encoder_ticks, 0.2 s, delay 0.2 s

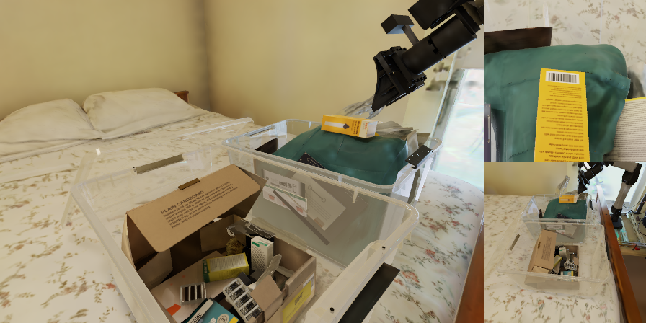R joints 24 85 103 -62 19 16, 342 107 311, 75 -2 -66, -1 -100 3, 67. Camera 106 770 445, 68 -61 -41, -67 -74 -1
2326,3019,3220,1344,2268,2231,67

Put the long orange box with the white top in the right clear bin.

2335,3021,3236,1339,2274,2243,66
